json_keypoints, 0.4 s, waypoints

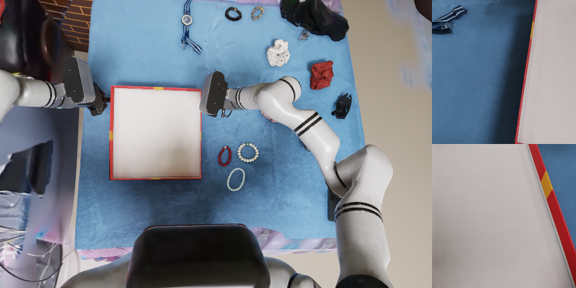R 445 -67 72, 26 40 -88, 96 -18 20, 0. L 445 219 73, 27 -41 -87, -96 -19 -21, 0. Camera 149 5 861, 21 -12 -97, -2 -99 12
{"right": {"points": [413.7, -115.0, 176.7, 435.7, -64.8, 69.6, 455.0, -68.5, 73.6]}, "left": {"points": [412.5, 268.4, 177.4, 435.1, 216.8, 71.0, 454.3, 220.6, 75.1]}}

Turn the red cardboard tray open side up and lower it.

{"right": {"points": [419.5, -107.9, 138.5, 444.9, -57.4, 32.2, 464.0, -61.1, 36.9]}, "left": {"points": [420.3, 262.8, 139.0, 445.8, 210.8, 33.4, 464.9, 214.6, 38.0]}}
